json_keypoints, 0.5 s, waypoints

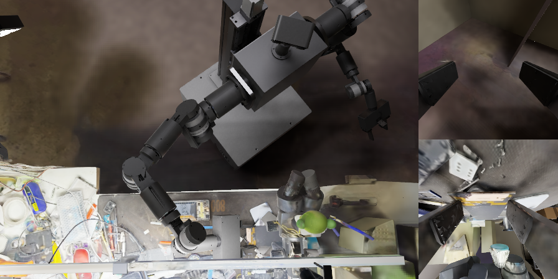R 518 -466 27, 43 62 -66, -81 59 2, 58. L 578 396 -436, 76 -1 -65, -2 -100 -1, 86. Base. Head -52 25. Camera 330 -506 1181, -15 11 -98, 60 80 0
{"right": {"points": [465.6, -539.6, 105.8, 549.3, -488.7, 26.1, 486.0, -442.4, 27.8]}, "left": {"points": [486.6, 397.3, -358.7, 577.2, 343.3, -436.7, 578.9, 449.3, -436.0]}, "base": [0.0, 0.0, 0.000], "head": [-0.908, 0.435]}

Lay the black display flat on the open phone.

{"right": {"points": [465.5, -539.6, 106.0, 555.2, -493.2, 26.2, 479.6, -437.9, 28.3]}, "left": {"points": [486.5, 397.3, -358.7, 577.1, 343.3, -436.7, 578.9, 449.2, -436.0]}}
